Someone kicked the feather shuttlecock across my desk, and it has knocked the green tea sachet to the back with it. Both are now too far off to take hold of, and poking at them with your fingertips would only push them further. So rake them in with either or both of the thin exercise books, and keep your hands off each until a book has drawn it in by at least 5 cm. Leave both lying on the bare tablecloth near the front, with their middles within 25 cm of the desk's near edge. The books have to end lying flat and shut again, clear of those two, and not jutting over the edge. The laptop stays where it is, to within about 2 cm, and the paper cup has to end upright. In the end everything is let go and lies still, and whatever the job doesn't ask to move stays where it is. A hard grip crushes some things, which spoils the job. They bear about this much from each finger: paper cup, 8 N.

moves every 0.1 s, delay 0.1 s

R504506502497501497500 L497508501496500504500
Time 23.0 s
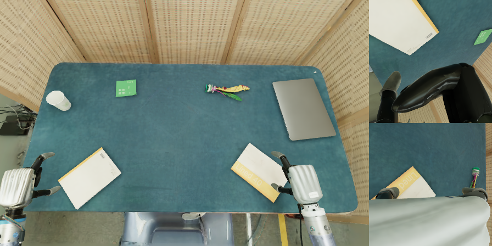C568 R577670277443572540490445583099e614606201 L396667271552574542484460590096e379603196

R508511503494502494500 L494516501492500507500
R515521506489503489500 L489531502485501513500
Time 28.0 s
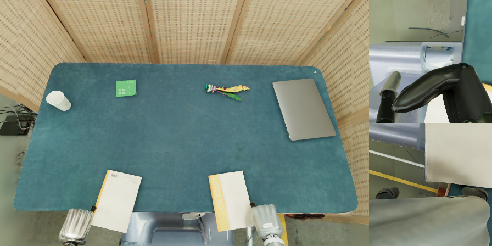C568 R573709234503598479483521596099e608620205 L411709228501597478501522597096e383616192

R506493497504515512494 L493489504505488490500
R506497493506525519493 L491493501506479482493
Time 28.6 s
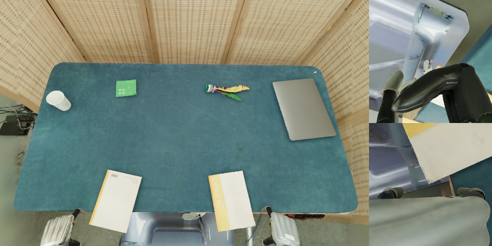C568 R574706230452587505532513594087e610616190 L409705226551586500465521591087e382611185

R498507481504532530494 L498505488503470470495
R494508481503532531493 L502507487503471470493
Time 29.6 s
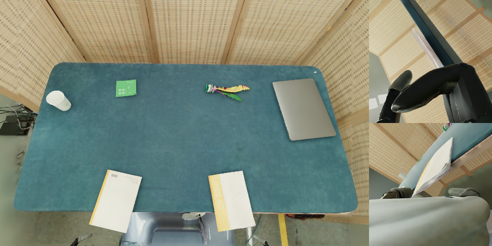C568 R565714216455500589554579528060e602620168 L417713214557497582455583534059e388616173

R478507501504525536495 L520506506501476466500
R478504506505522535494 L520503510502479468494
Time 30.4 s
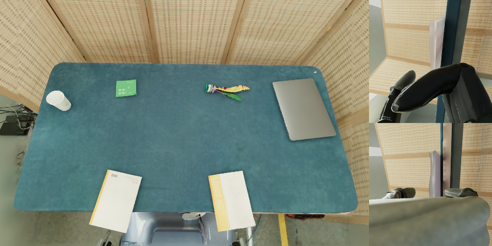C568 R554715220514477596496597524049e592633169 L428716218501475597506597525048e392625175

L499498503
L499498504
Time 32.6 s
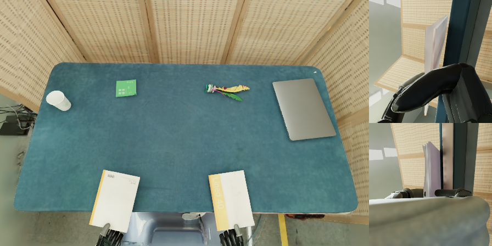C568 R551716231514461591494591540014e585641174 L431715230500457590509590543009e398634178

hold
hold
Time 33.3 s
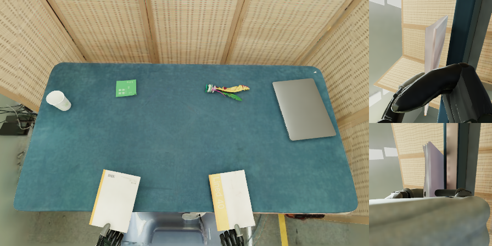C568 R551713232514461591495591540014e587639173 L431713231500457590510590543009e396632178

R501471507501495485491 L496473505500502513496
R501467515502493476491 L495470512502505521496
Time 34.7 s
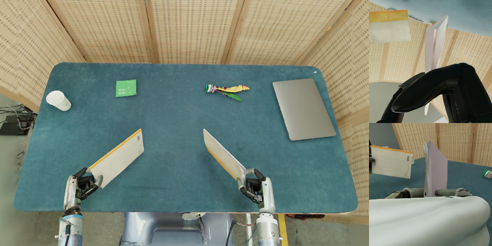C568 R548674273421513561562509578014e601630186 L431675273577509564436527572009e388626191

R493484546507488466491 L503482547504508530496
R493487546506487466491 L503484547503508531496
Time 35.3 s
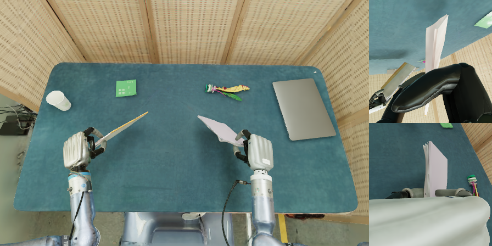C568 R545668301440567544524462589014e600626217 L432666302562559552449480584009e393626220

R493495542502488465491 L505491545499508534496
R494496530501490475491 L505493542497508533496
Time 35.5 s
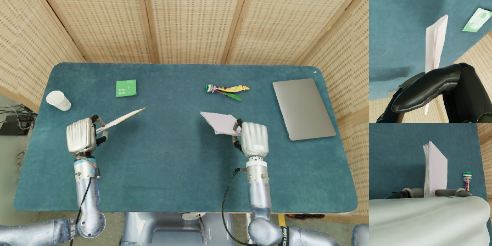C568 R545667310456580541506457590014e598622227 L433664311547573549460468586009e397623229

R495497520501493483491 L506494539496508531496
R498500509500497491491 L505496528497506522496
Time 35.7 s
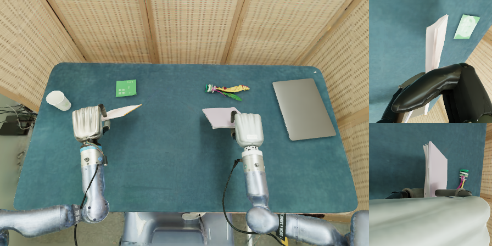C568 R544666315467586539493456590014e596618232 L433663319530584545473463589009e400619237

R497500503 L504498518498504514496
L501501507498502507496
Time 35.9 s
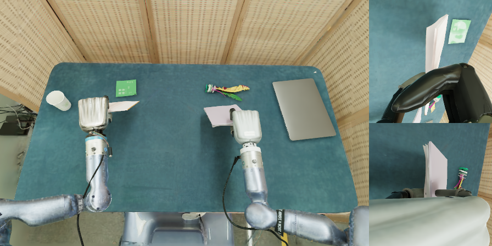C568 R544666317471587539490457590014e595617234 L434662324520588542482461590009e402616241

L501500502
hold
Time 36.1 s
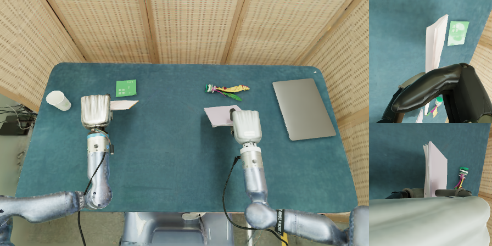C568 R544666317471588539490457590014e595617234 L435662326517589541484461591009e403615242

hold
hold
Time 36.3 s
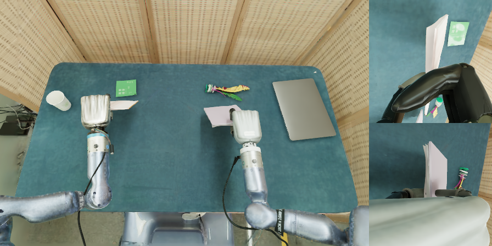C568 R543666317471588539490457590014e595617234 L435662326517589541484461591009e403615242

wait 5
R499499510 L499502511
R498499520499500501491 L498503521499499500496
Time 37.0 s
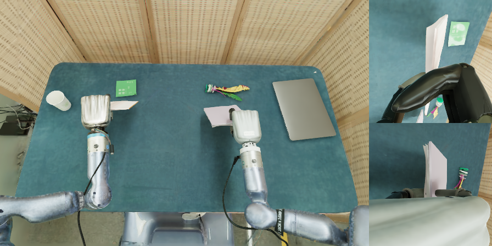C568 R543666317471588538489457590014e595616235 L435663326517590541485461591009e403615243

R497496538498501502491 L496505538
R497495551498502501491 L497508550499499499496
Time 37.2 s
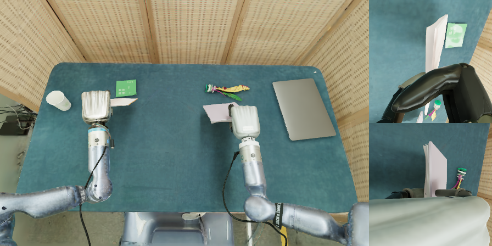C568 R543666323470588537490458590014e593615237 L434664332516590541484462591009e405614244

R496493556498502501491 L496509554498498499496
R495495556497501502491 L498509554497499498496
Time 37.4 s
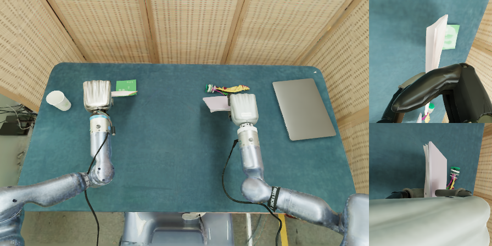C568 R542665334471588536491460591014e589612242 L432665343516590540483463591009e410614247

R494496552497501502491 L499509553497499498496
R494496549497501501491 L499510551
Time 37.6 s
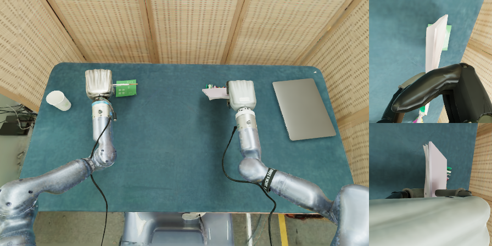C568 R542665345470589535492462592014e584610247 L431667354516591539481464591009e417615251

R495504534 L503511536
R496511520 L505512521498501500496
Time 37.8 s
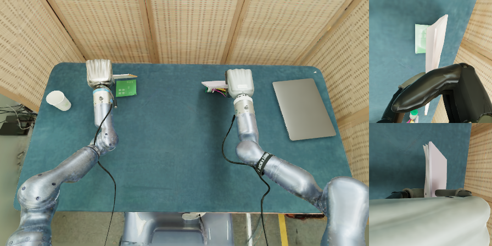C568 R541664354470589534493463593014e578609250 L429668364517591539479465591009e426617253

R498520503 L504514506
R498521494 L503514497
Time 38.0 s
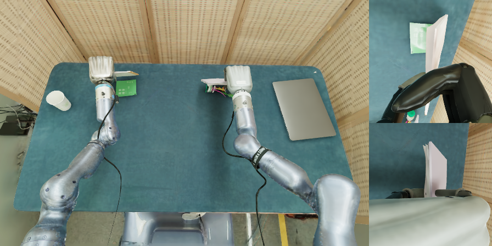C568 R541666357470589533493463593014e575611251 L430670368517591538480466592009e434620254

R501519485 L502514495
R504515481 L500510496
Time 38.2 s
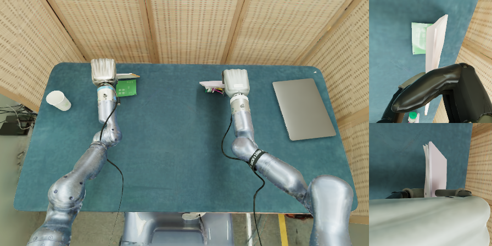C568 R540670356469589533493463593014e574613250 L431673367518591537480466592009e436622253

R502511478499501501491 L501509494
R501510476499502501491 L501508492
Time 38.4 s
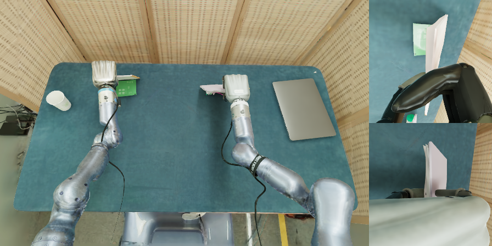C568 R540673352470589533493463593014e576615249 L431675366517591537480466592009e437624252

R501507471500503501491 L499505488
R501504466501503500491 L498503485
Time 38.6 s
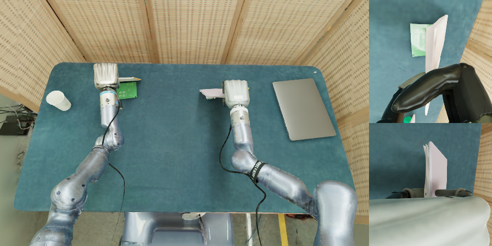C568 R540674347470589533494464593014e578616247 L432676364517591537481466592009e435624252

R499503457501503500491 L498502482
R499502451501503501491 L498502479
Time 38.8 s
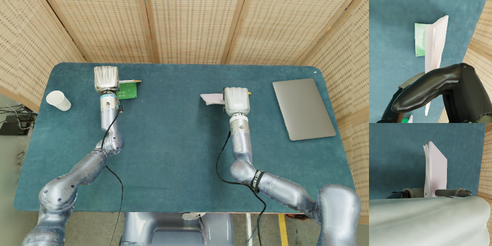C568 R540675339471589534496463593014e581617245 L432677361517591537481466592009e430622252

R500503448501503501491 L498502474
R500503447 L498501470
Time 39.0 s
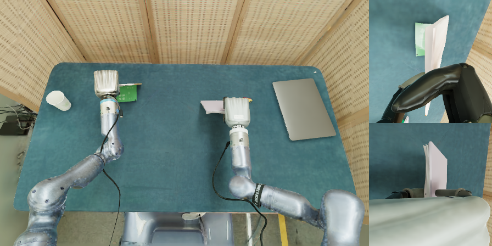C568 R540675329471589536498462592014e584620242 L433677356517591537481466592009e424622251

R500503447501501501491 L498502463
R501502447 L498502458501500500496
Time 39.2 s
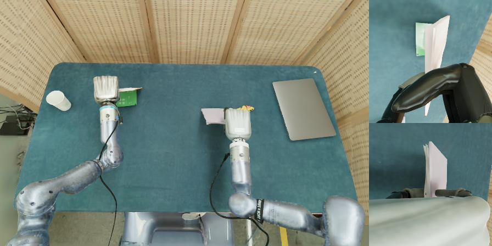C568 R540675319472589537498461592014e586622238 L434677350517591537481466592009e419621249

R503503447501500501491 L497502454
R503502447502499501491 L498501453
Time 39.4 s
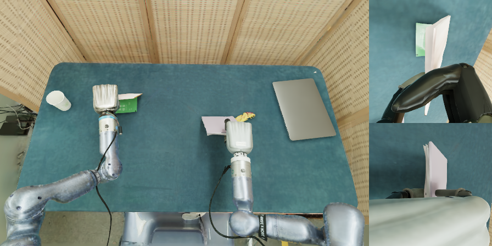C568 R540676308472588538498460592014e588625234 L434677341518591537482466592009e414622246

R505502447501498500491 L498501453500500500496
R505502447501497501491 L498501453
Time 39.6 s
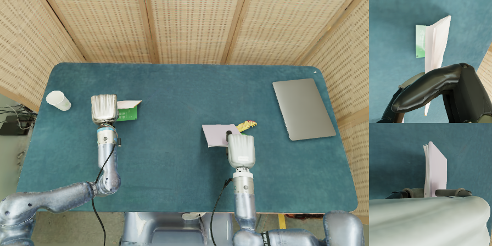C568 R541676297471588539497459591014e590628230 L435677331518591537483466592009e410622243

R508502448501496501491 L497502453500501500496
R509503448501496501491 L499502453
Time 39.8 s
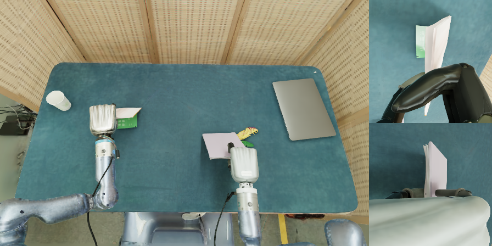C568 R542676287470587539495458591014e593630225 L435678321518591537483466592009e406623240

R511502454501496500491 L498502452501501500496
R511501460500496500491 L498502452
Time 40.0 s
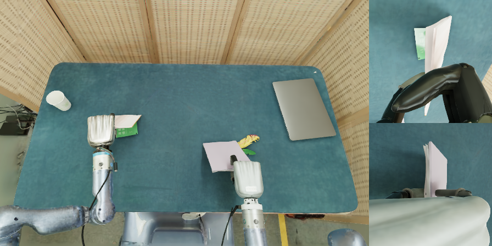C568 R544677277468587538492457590014e595630219 L435678312518591537485465593009e403625236

R508490476 L498502452500502500496
R504480489500499501491 L499502452
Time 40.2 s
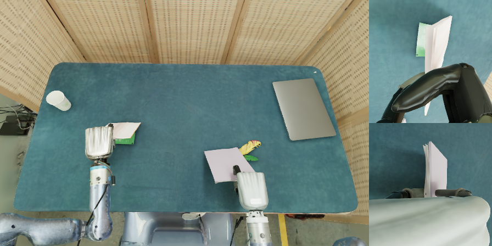C568 R545676270468587537489457590014e598630216 L435678302519591537486465593009e401626232

R501474497e511491492 L497502452500502500496
R502476498e510491491 L498502452500502500496
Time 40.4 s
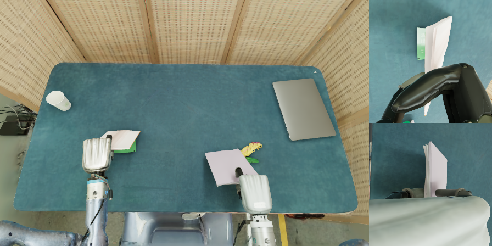C568 R546672268467587537488457590014e600628215 L435678292519591537488465593010e399628228

R501485500 L497502452500503500496
R500495500 L497502452500503499496
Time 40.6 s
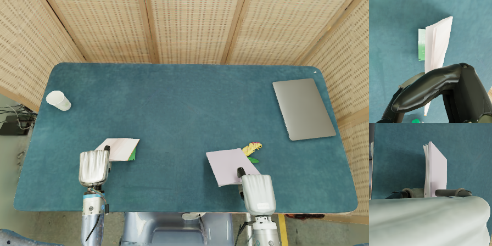C568 R546668268467587537488457589014e602626214 L434678283520591537490465593010e398630223

L496501456e489506462
L497501461500502499496e488504459
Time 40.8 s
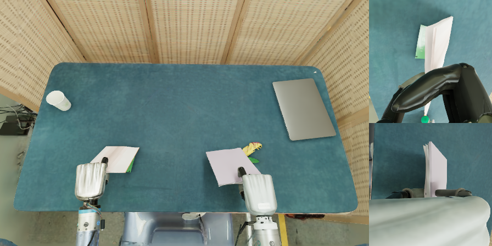C568 R546667268467587537488457589014e602626213 L434679273521591537491464593010e396631217

L499490476
L498480489
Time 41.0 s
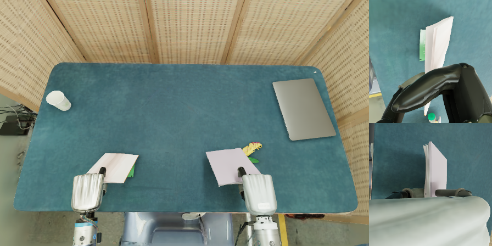C568 R546667268467587537488457589014e602626213 L433678266522591536493465593010e394631211

Re502500493 L499474497
Re502500493 L499475499e489488485
